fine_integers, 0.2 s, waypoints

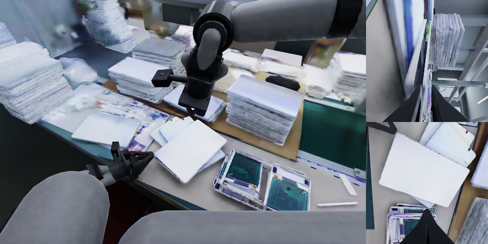R 431 34 256, 22 12 -97, 93 -31 18, 0. L 418 170 61, 56 -82 -9, 6 -6 100, 11. Base. Camera 63 60 591, 70 0 -71, 0 -100 0
43075,3357,25573,24825,18239,3886,0,41833,17026,6147,15984,5084,4456,1130,0,0,0

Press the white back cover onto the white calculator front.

43075,3344,25576,24813,18237,3886,0,41174,18101,6246,16023,5103,4475,1072,-4,-2,-4
